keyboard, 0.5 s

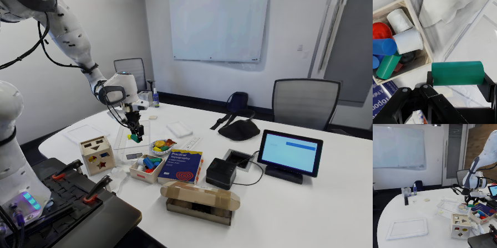R -284 494 834, 0 100 4, -68 -3 73, 60. Camera 660, -2 45 89, 100 4 0

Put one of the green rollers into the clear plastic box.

> a13 f27 w50 k1 e9 l1 x41
